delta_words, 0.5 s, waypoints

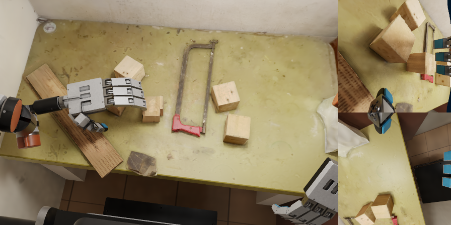R 450 1015 156, 7 84 55, 87 -32 38, 141, tips -102 -34 150, -164 -200 127, -134 -219 125, -105 -236 123. L -188 1083 399, 23 97 9, 75 -23 62, 124, tips -103 41 146, -147 189 136, -116 204 136, -83 215 135. Camera 1167, 0 93 36, 100 0 0

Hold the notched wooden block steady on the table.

R open 1m500500500r500499500 L right 1 down 27 near 13 ccw 2 tipright 1 open 3i500500500m499501500r500500500
